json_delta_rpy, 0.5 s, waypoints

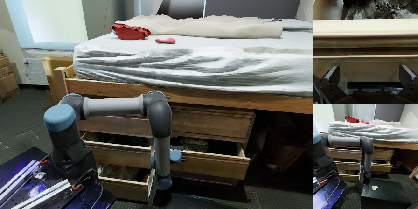R 596 -274 417, 61 25 -75, 37 -93 0, 85. Camera -354 -686 1432, 75 46 -48, 52 -85 0

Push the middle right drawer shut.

{"arm": {"position": {"x": 111.7, "y": 43.8, "z": -0.1}, "rotation": {"roll": 0.3, "pitch": -1.2, "yaw": 0.1}}}
